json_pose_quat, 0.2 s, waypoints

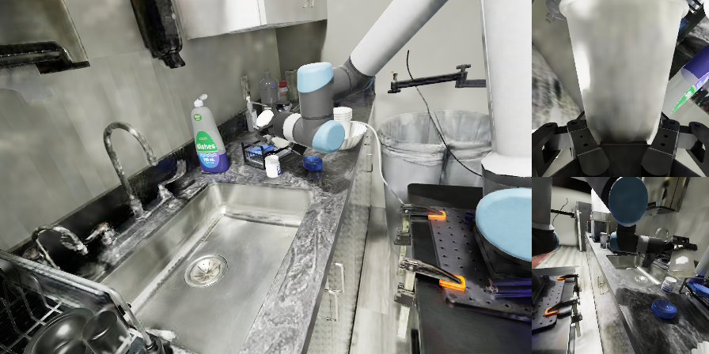R 616 -217 195, 82 -57 0, 43 62 -66, 57. Camera 275 530 421, 39 -80 -46, -92 -36 -15
{"arm": {"position": [0.616, -0.217, 0.195], "rotation": [0.556, -0.039, 0.707, -0.435], "gripper": 0.057}}

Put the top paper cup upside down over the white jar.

{"arm": {"position": [0.621, -0.221, 0.175], "rotation": [0.674, 0.214, 0.675, -0.210]}}
